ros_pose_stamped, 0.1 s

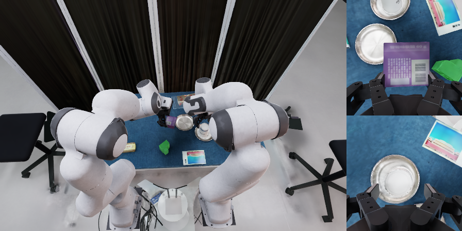R 405 -224 122, -21 -11 -97, -48 88 0, 76. L 415 4 154, -8 -32 -94, -97 26 0, 59. Camera -180 -20 1102, 56 -1 -83, -4 -100 -1
right_pose: {position: {x: 0.4046, y: -0.2241, z: 0.1219}, orientation: {x: 0.246, y: -0.962, z: 0.027, w: 0.115}}
right_gripper: {position: 0.0760}
left_pose: {position: {x: 0.4148, y: 0.0042, z: 0.1544}, orientation: {x: 0.598, y: -0.783, z: 0.105, w: 0.134}}
left_gripper: {position: 0.0591}

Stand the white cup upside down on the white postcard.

right_pose: {position: {x: 0.4088, y: -0.2298, z: 0.1167}, orientation: {x: 0.255, y: -0.959, z: 0.032, w: 0.120}}
right_gripper: {position: 0.0759}
left_pose: {position: {x: 0.4147, y: 0.0042, z: 0.1544}, orientation: {x: 0.598, y: -0.783, z: 0.105, w: 0.135}}
left_gripper: {position: 0.0450}
